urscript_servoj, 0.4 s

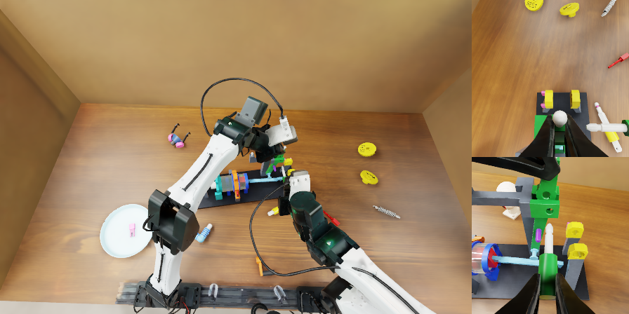R joints 36 59 37 -10 23 13, 303 -112 199, 86 14 -50, 16 -99 0, 14. L joints -28 120 118 -53 34 42, 404 -91 240, 13 -73 -67, -99 -16 -2, 9. Camera 12 40 895, 49 1 -87, 3 -100 0
servoj([0.6211, 1.0251, 0.6451, -0.1742, 0.4095, 0.2247]) # right
rq_move(216) # right
servoj([-0.4951, 2.0915, 2.0544, -0.9330, 0.5922, 0.7408]) # left
rq_move(230) # left

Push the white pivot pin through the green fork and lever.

rq_move(255) # right
servoj([-0.4951, 2.0979, 2.0364, -0.9228, 0.5959, 0.7508]) # left
rq_move(255) # left
